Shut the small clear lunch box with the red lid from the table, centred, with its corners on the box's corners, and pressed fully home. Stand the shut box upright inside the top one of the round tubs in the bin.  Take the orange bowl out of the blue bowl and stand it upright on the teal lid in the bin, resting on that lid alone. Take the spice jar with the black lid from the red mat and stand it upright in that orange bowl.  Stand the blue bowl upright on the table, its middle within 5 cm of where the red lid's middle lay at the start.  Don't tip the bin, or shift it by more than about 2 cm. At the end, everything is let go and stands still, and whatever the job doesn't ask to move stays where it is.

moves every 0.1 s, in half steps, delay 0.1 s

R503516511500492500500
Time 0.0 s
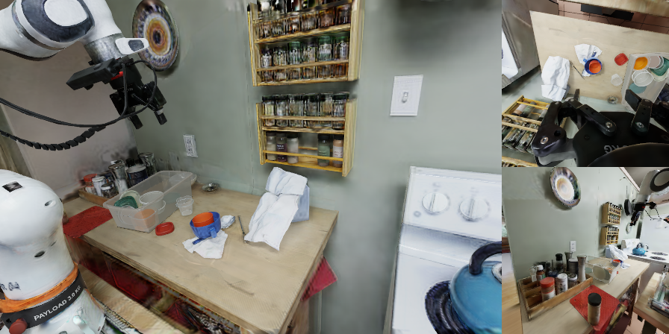C521 R431531415522596518410513541087e357486301

R506534523499484502500
R519564549499472502500
R532588574499464504500
R543614594496454505500
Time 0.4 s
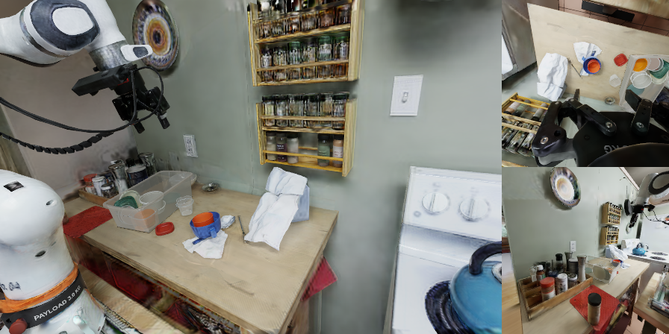C521 R433538420520596521406513532087e361483303

R548632606494448507500
R542646606492442506500
R533654606492438506500
R514662594492436506500
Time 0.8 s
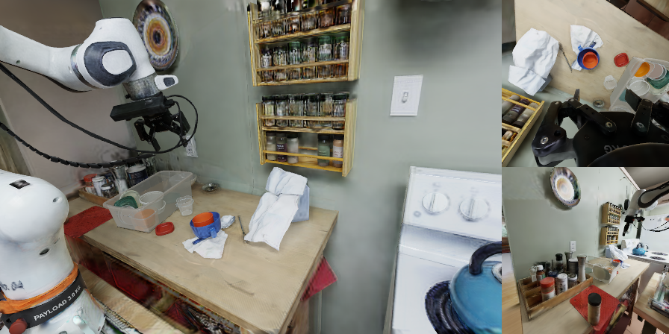C521 R438558434512597523401511505087e374473316

R496666584494434507500
R471666564496432507500
R452666548496432507500
R431658528498432508500
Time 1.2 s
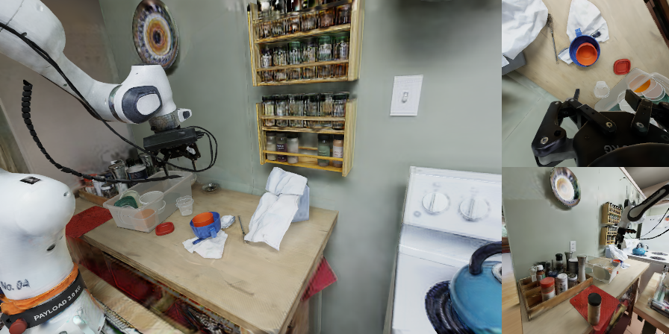C521 R434583443500598521405506471087e387466335

R417652511498434506500
R409642496498436506500
R406634485499440504500
R419618484499446502500
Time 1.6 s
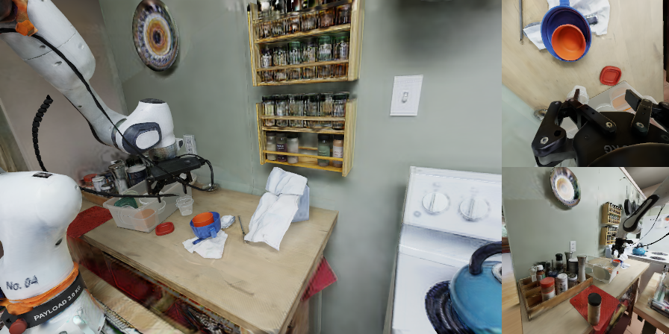C521 R418606443488598517419501441087e392466352

R436604485500452500500
R464584496501460498500
R487570502501466498500
R505544510501478498500
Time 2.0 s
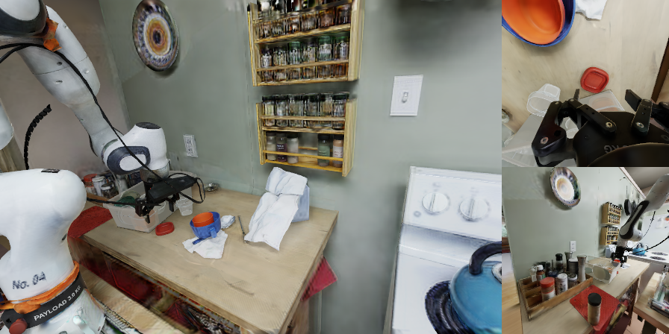C521 R408620440483598513434498425087e391467365

R512524516503486497500
R511508518503492497500
R506500516
R504496516
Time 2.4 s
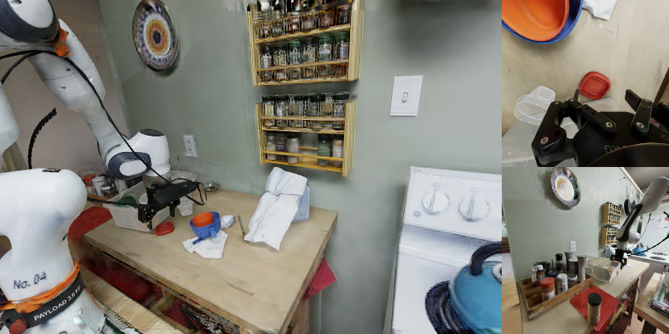C521 R409623440483598511438498422087e389469371

R502496513
R503498509
R502500507
hold
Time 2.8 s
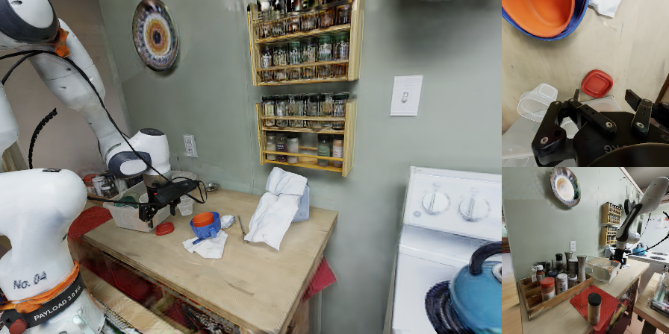C521 R409623442483598513439500421087e389469371

hold
hold
hold
hold
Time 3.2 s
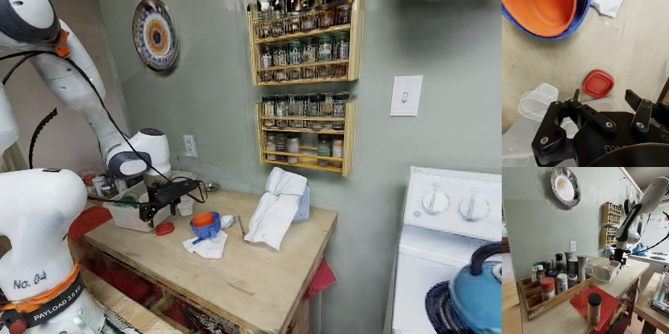C521 R409623442484598513439500421087e389469372

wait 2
R499510502
R501522504
R500530506
R502536507
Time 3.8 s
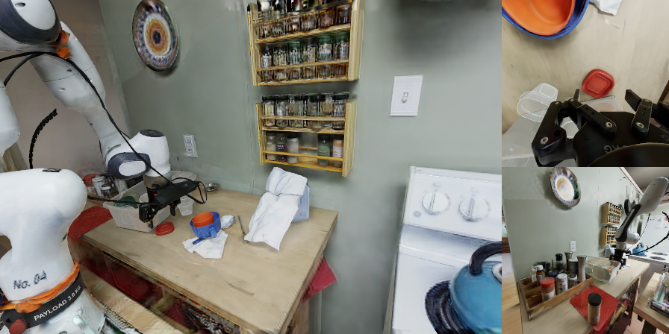C521 R409625442483598513438500421087e388470374

R505534506
R507530506
R509518505
R510510503
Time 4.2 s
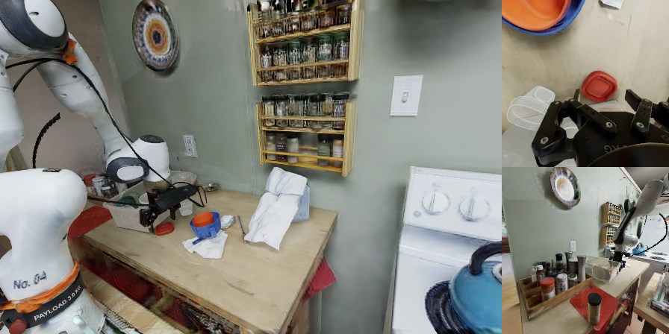C521 R408629443484598512439500421087e387472379

R510502503
R508498502
R508496502
R506498500
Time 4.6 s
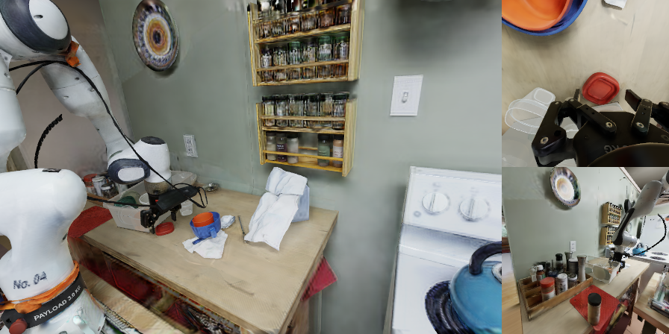C521 R409630443484598512439500421087e387472381

R506498500
R504498499
hold
hold
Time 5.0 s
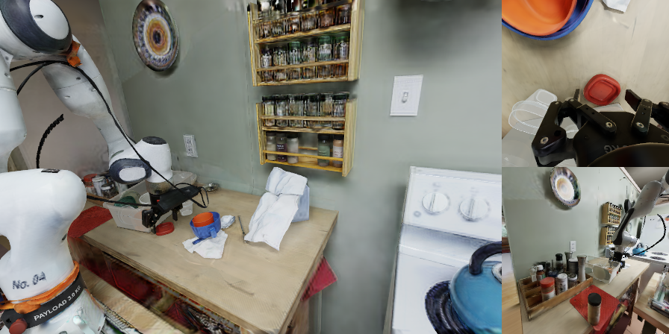C521 R410630443484598513438500421087e387472381

R496498501
R496498501
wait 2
R498504501
R498512501
R497516503
R499520504
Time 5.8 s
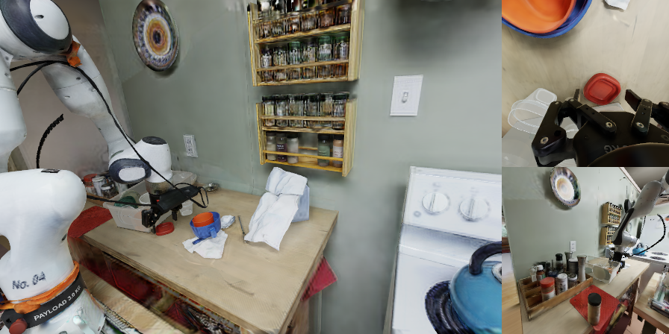C521 R409630443484598513439500421087e387473381

R501518502
R504514501
R504512501
R504508501
